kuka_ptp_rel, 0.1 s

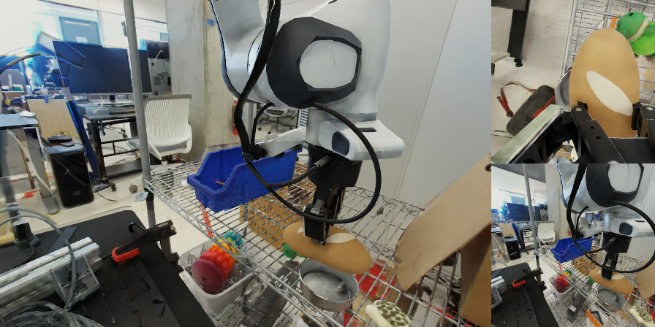R joints 9 28 -14 -129 13 156 57, 535 -59 94, 0 -2 -100, 95 32 0, 41. Camera 226 -239 352, 58 74 -35, 80 -60 4

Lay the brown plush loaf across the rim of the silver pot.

PTP_REL {A1 -0.58, A2 1.46, A3 0.56, A4 0.58, A5 0.62, A6 0.81, A7 -0.47}
GRIP(0.7)
